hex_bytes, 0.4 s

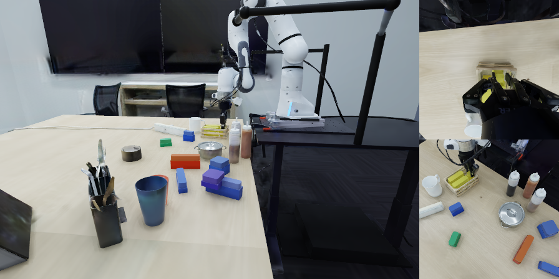R 84 368 1350, -1 100 -1, -19 -1 -98, 33. Camera 430, 0 31 95, 100 0 0

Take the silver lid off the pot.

790B3E69080880A4499E2
